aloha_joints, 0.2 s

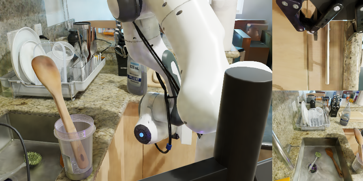R joints 14 42 -19 -139 -120 116 87, 458 -257 86, 45 -85 -26, 24 -17 96, 67. Camera -348 383 644, 83 -41 -39, -44 -90 0
[0.249, 0.732, -0.327, -2.419, -2.087, 2.033, 1.519, 0.75]

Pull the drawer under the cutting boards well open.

[0.193, 0.803, -0.352, -2.328, -2.137, 2.070, 1.526, 0.38]
